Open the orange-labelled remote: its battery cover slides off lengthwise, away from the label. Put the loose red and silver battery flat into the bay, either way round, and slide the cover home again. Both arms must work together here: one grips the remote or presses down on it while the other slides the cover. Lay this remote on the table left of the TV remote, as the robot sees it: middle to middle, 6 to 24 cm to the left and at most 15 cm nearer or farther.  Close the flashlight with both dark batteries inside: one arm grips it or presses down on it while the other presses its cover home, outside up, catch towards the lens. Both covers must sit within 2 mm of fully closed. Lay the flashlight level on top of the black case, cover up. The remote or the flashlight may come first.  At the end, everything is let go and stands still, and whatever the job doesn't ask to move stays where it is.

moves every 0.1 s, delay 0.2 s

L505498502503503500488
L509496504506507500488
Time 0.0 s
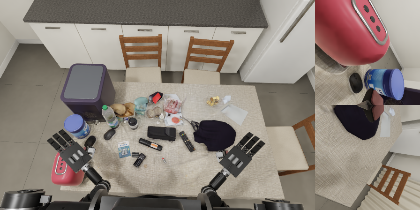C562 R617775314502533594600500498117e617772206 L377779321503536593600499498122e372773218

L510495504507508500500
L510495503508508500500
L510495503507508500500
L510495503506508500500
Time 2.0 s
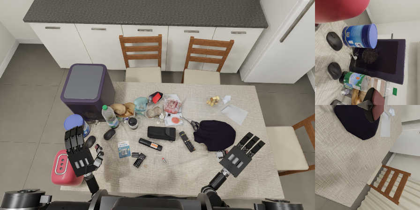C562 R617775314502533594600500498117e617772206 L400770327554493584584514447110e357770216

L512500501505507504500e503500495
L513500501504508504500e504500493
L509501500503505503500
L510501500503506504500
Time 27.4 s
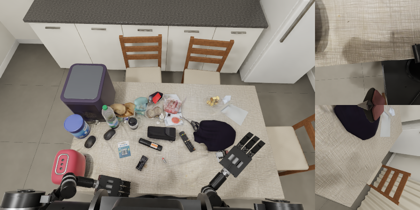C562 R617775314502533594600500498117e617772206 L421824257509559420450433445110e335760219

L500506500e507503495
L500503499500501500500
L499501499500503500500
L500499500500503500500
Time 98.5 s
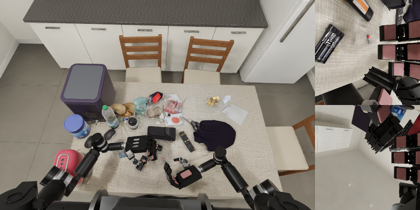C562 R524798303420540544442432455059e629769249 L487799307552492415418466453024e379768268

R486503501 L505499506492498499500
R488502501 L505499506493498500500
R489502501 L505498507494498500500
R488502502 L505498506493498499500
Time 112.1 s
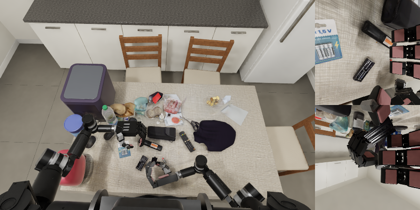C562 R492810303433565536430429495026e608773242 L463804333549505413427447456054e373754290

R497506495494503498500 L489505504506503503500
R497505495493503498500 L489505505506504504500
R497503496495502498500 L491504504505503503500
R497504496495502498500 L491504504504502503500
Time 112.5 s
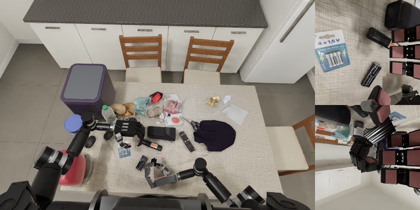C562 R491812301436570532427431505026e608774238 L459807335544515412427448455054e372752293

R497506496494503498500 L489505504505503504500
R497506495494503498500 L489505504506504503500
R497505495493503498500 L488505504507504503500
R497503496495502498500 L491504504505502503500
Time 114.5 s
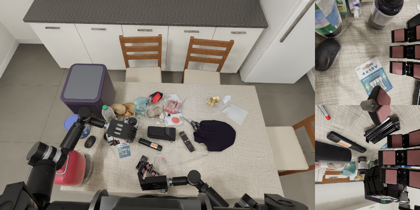C562 R485823294452588506424455548026e604775228 L437817344517558420427453450054e365747297

R498502498497501499500 L495502502503501502500
R498502497497501499500 L496502502502501502500
R498504497496502498500 L496503501502501501500
R497503497497501499500 L496502501502501501500
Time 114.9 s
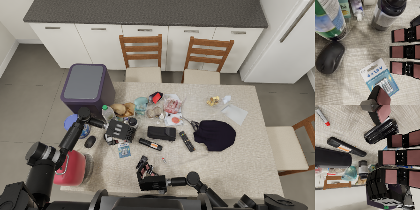C562 R484824293454589502425460552026e603775227 L435818345513562423428453450054e363747297

R498502498497501499500 L496502501502501501500
R499503498497502499500 L497501501502501501500
R498502498498501499500 L497501501
R498502498498501499500 L497501501501501501500
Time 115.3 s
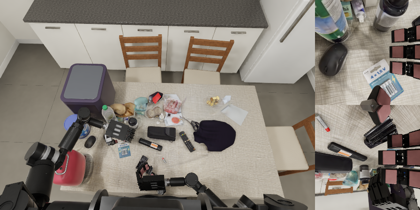C562 R483826292455589498426464556026e602775226 L433819346511565425427453449054e363747297

R498501498498501500500 L498501501
R499502498498501499500 L498501501502501501500
L498501501
R499501498499500500500
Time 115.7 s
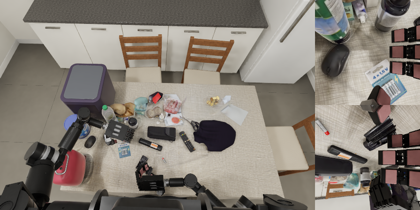C562 R483827292456590496426467559026e601775225 L432819346509566426427453450054e362747297

R499502498497501500500
R498502499
R498501499498501499500
R499501498
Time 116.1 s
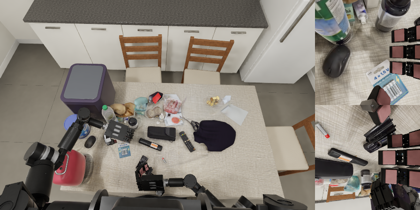C562 R483827291457590493427469561026e600775225 L432820347508567426427454449054e362747297

R499501498499500499500
R499502498498501499500
R498502499498501499500
R499502499
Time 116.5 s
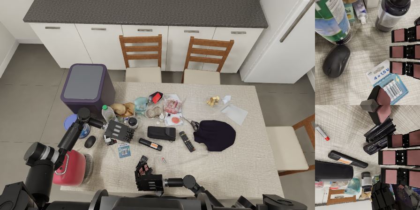C562 R482828290458590491427472563026e599774224 L432820347508567426427453449054e362747297

hold
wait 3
R495500503
R490501507499501500500
R489500508
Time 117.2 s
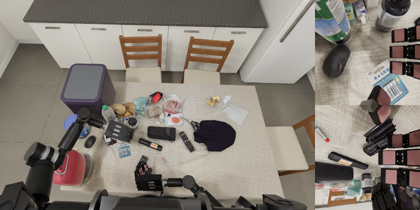C562 R481829291459590490427474563026e598774225 L432820347508567426427453449054e362747297

R489500508499500499500
R492500507
R492500506
R491501507
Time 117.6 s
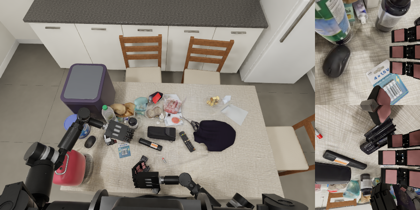C562 R478829294459591489428475564026e594774228 L432820347508567426427453449054e362747297

R491501507499501500500
R492501506
R493501505
R494501505499500499500
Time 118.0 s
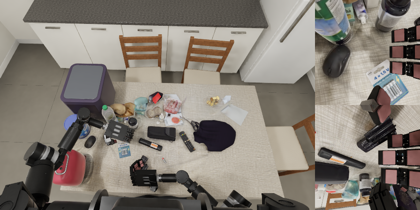C562 R474830297459591488428476565026e590773232 L432820347508567426427453449054e362747297

R494500504
R495500504
R496501503
R496501503
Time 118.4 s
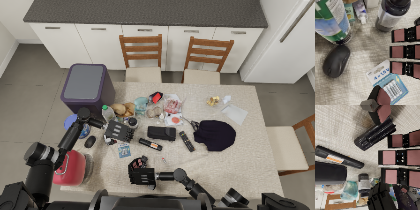C562 R471830299460591488428477565026e587772234 L432820347508567426427453449054e362747297

R496501503
R496501502
R497501502
R497501502e502500507
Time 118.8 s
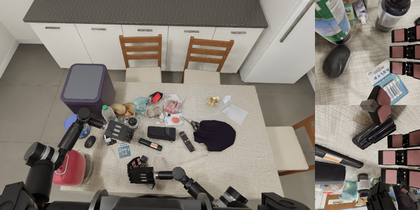C562 R470830300460591488428477565026e585772236 L432820347508567426427453449054e362747297

R497501502e502500507
R498501502500500499500
R498500501
R498500501
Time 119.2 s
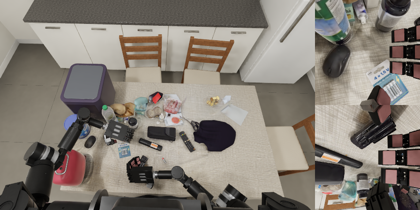C562 R469831301460591487428477566026e585771238 L432820347508567426427453449054e362747297

R498501501
R498501501
R498500502
hold
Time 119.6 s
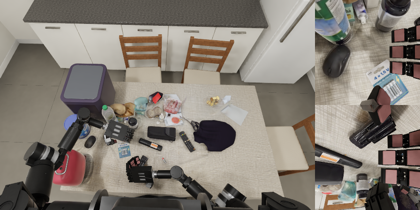C562 R468831302461591487428478566026e584771239 L432820347508567426427453449054e362747297

R499501500
R499502500
R499502501e502500505
R499501501e502500506
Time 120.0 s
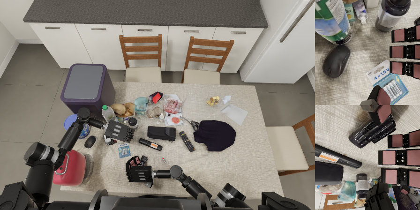C562 R467832302461591488428478566026e584771240 L432820347508567426427453449054e362747297

R499502501
R499502500
hold
hold
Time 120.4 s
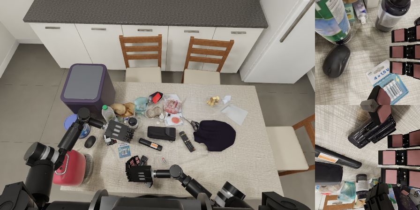C562 R467832303461591488428478566026e584770241 L432820347508567426427453449054e362747297

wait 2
R500501500
R500502500500501501500
R500502500
R500502500501501500500
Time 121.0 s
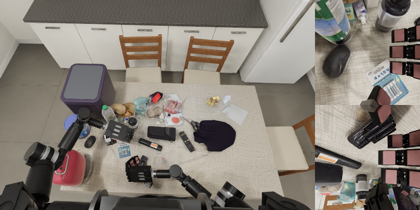C562 R467833303460591488428477566026e584770241 L432820347508567426427453449054e362747297

hold
R500502500
R500503500501500501500
R500503500
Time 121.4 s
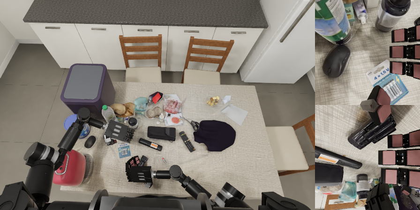C562 R467833303460591489429477566026e583770240 L432820347508567426427453449054e362747297

R500503500
hold
hold
hold
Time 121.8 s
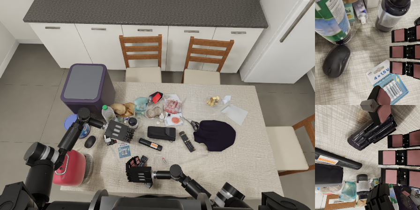C562 R467834303459591490429475566026e583770240 L432820347508567426427453449054e362747297

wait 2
R500500500500500501540 L500500500500500500540
R500500500500500501540 L500500500500500500540
R501500500500500500516 L500500500500500500532
R500500500501500500505 L500500500500500500521
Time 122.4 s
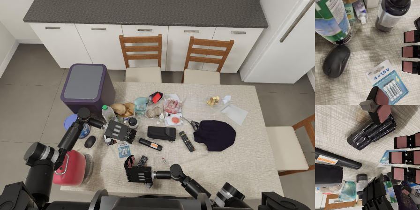C562 R466834303458590490429475566055e583770240 L432820347508567426427453449084e362747297

L500500500500500500505
hold
hold
hold
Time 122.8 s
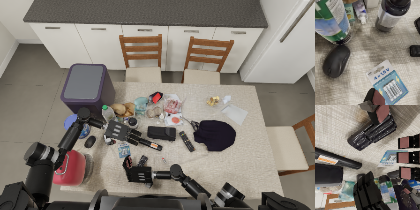C562 R467834303459591490429475566071e583770240 L432820347508567426427453449115e362747297

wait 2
R500499500
hold
R501496500
R501492500
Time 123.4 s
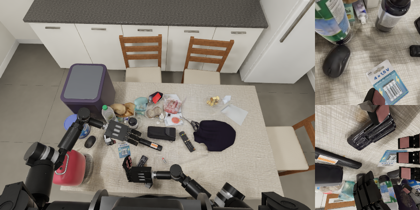C562 R466834303458590491429474566071e583770240 L432820347508567426427453449115e362747297

R506491499
R510492499
R511493499
R507495499
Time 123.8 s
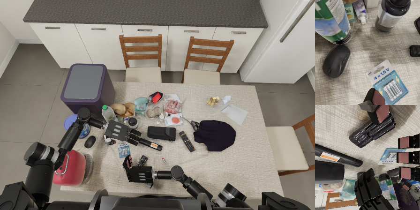C562 R468831302458590490429474566071e586771239 L432820347508567426427453449115e362747297

R508497500 L502500498
R512497499 L503499496
R514497499 L503500495
R514497499 L504500495500500501500
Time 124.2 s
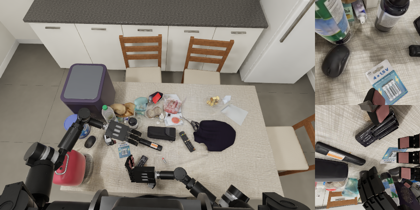C562 R472829302458590491429474566071e590772237 L432819346508567426427454449115e362747297

R512497499 L503500496
R511499499 L505500494501500501500
R510501499 L508499490501499502500
R510501499 L509500489
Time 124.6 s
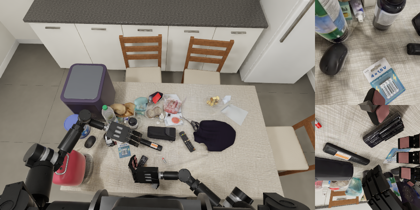C562 R478828301458590491429474566071e595774235 L434819344508567426428453449115e361748295

R511500499 L508500490500500502500
R510500499 L508499490
R505501500 L509499490501500501500
L508500490501500502500
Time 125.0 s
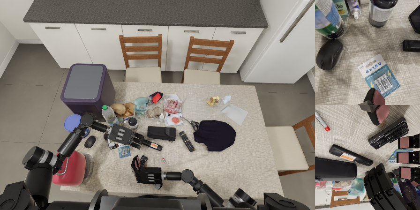C562 R482828300458590491429474566071e599774234 L438819339506568427430451448115e359750292

L507500490
L507500491501500501500
L507500492
L506500493500500501500
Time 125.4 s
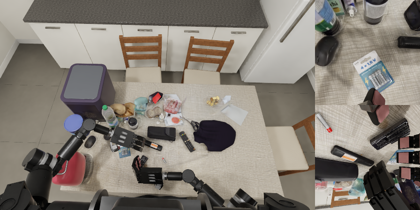C562 R483828300458590491429474566071e599774233 L441819335505569428431450448115e358752289

L505500494
L505499494500500501500
L504500494
L502500497
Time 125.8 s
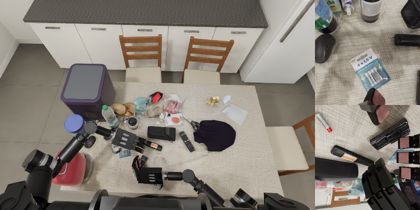C562 R483828300458590491429474566071e599774233 L443818332504569428432449447115e358753288

L502500497501500501500
L503500496
L503500496
L503500497
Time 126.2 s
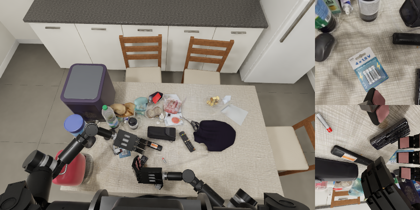C562 R483828300458590491429474566071e599774233 L445818331504570428432449447115e358754287

L503500497500500501500
L502500497
L502500498
L502500498
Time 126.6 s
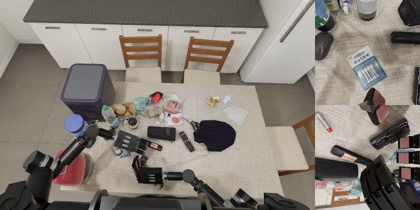C562 R483828300458590491429474566071e599774233 L446818329503570429433448447115e358755286

L502500497
L502500498
L501500498
L501500498500499501500
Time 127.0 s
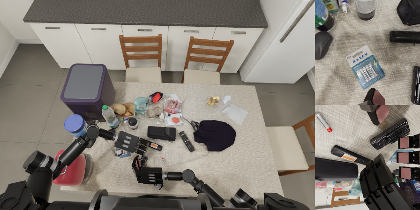C562 R483828300458590491429474566071e599774233 L447818328503570429433448447115e358755286

L502500498
L502500498
L501500498
L501500498
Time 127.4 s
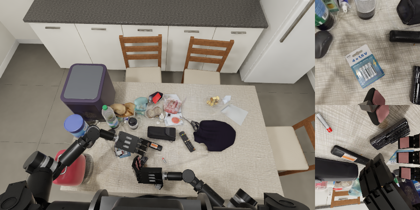C562 R483828300458590491429474566071e599774233 L447818327503570429434448446115e358755285

L502500498
L502500498
hold
hold
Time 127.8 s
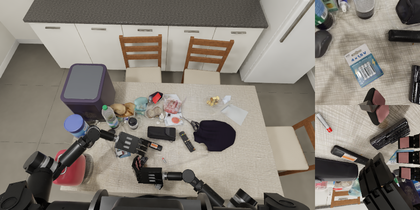C562 R483828300458590491429474566071e599774233 L448818326503570429434448446115e358755285

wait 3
L500504500
L500508500
L500505499
L499505499
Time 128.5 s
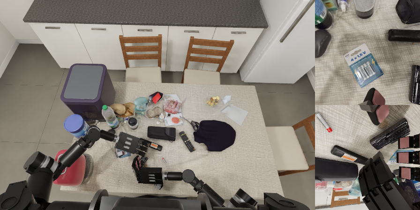C562 R483828300458590491429474566071e599774233 L448819326503570429434448446115e359756285

L499507500
L500505500
R500502500 L500504500
R499503501 L500505500
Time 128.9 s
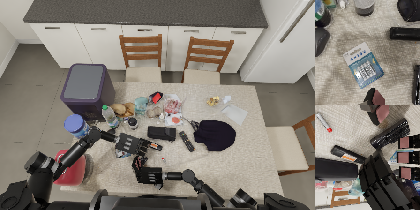C562 R483828300458590491429474566071e599774233 L448822326503570429434448446115e359756284

R499503501 L500505500
R499502500 L500504500
R499503500
R499504500
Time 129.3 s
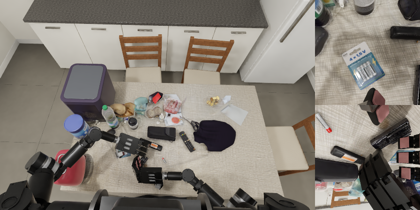C562 R483829301458590491429474566071e599774234 L448823326503570429434448446115e360757284

R499503500
R500502500
R500502499
R500503499
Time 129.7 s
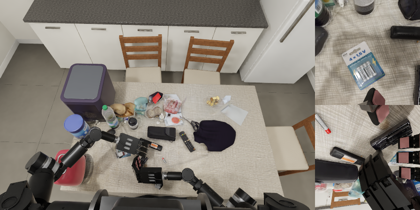C562 R483831301458590491429474566071e598774234 L448824326503570429434448446115e360757284

R500503500
R500502500
R499501499
R499502499
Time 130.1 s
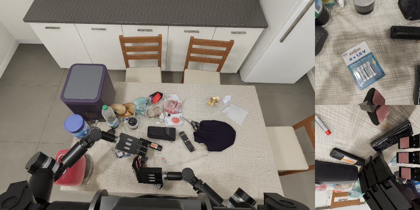C562 R483832301458590491429474566071e598774234 L448824326503570429434448446115e360757284

R500502500
R500502500
R500503500
R500503500
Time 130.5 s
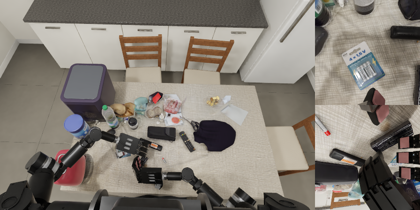C562 R483832301458590491429474566071e598774234 L448824326503570429434448446115e360757284

R500503499
R500503499
R500503499
R500503499
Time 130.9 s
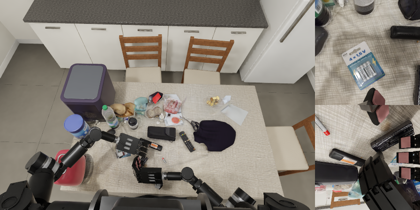C562 R482833301458590492429474566071e598774235 L448824326503570429434448446115e360757284

R501502499
R501502498
R500502498
R500502499
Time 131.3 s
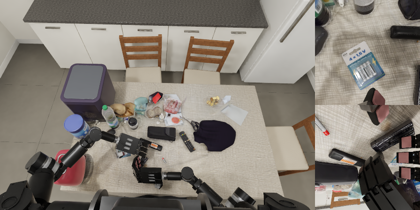C562 R482833302458590492429473566071e597774235 L448824326503570429434448446115e360757284

R501502499
R501501498
R501501498
R500502499
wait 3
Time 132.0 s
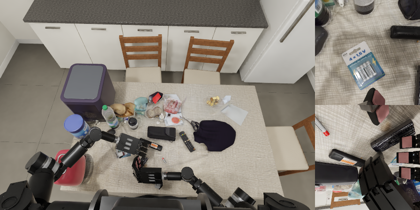C562 R482834301458590492429473566071e597774235 L448824326503570429434448446115e360757284

hold
R501496498 L498493503
R501492498 L496486506
R499493501 L493488509
R497495502499500500500 L491492509
R496495503498499500500 L491492508
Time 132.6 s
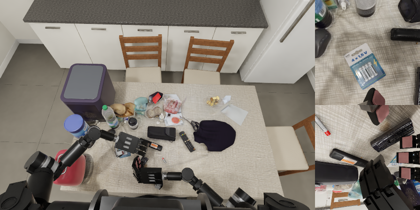C562 R482832301458590491429474566071e598774234 L447821328503570429434448446115e359756285

R496495503 L492492508
R497495503 L491493508500499500500
R496495503499499500500 L491493508
R497497502 L494495506
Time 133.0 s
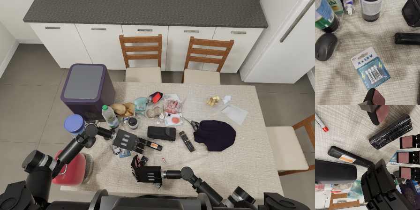C562 R481830302459590489429476566071e597774236 L443817331503570429434448446115e357754287

R496499504498499500500 L492496504500498498500
R494500506497498500500 L488496504500497498500
R493500507497498500500 L487497504500497498500
R493500506497499500500 L488497504500497498500
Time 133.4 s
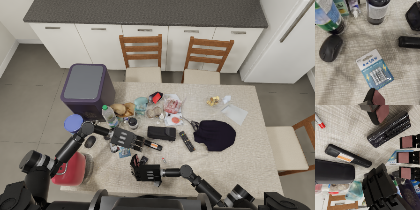C562 R480829303459590486428477565071e596773239 L440815334505570429434449445115e355753287

R494500506497499501500 L488497503499497498500
R495500505497498501500 L489497503499497498500
R495500505498498500500 L490498503500497499500
R495500505498499500500 L491498502500498499500
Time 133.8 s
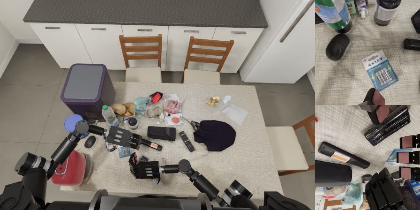C562 R477829306458589480426480564071e593772245 L434814336511569428435450442115e351752285

R496500503 L494498501
R497500502499499500500 L494498502500498499500
R498501502498499500500 L494498502
R498502503498499500500 L494499501499499499500
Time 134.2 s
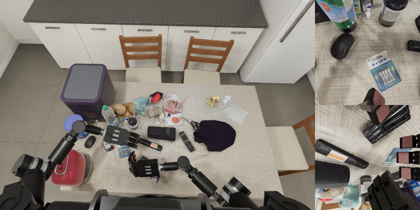C562 R475829308459588477425482564071e591770248 L431813337514569429436451440115e348752284

R497501502 L494499501499498498500
R497501502499499500500 L495499501
R498501502 L495499501
R499501502499500500500 L496499501500499499500
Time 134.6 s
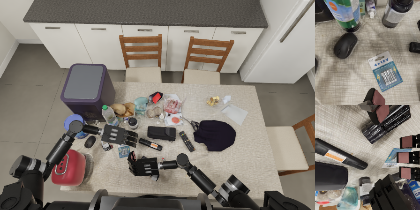C562 R474830309459587474424483563071e589769251 L428812337517568429437452439115e346752282

R499501501498499500500 L496499501
R498500501 L496499500
R498500501 L497499501500499499500
R499501501 L498499501
